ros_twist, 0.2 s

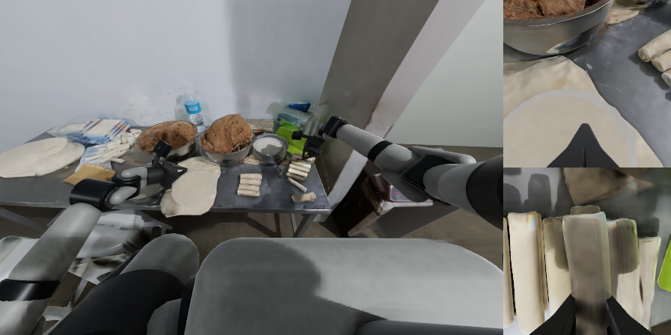R 614 -198 71, 12 24 -96, 92 -39 1, 17. L 439 314 158, 69 -50 -53, -59 -81 1, 0. Base. Camera 63 61 565, 69 0 -72, 0 -100 0

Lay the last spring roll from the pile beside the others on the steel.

right_twist: {linear: {x: 0.015, y: -0.006, z: 0.084}, angular: {x: -0.01, y: -0.04, z: 0.00}}
right_gripper: {position: 0.015}
left_twist: {linear: {x: 0.000, y: 0.000, z: 0.000}, angular: {x: 0.00, y: 0.00, z: 0.00}}
left_gripper: {position: 0.000}
cmd_vel: {linear: {x: 0.000, y: 0.000}, angular: {z: 0.00}}
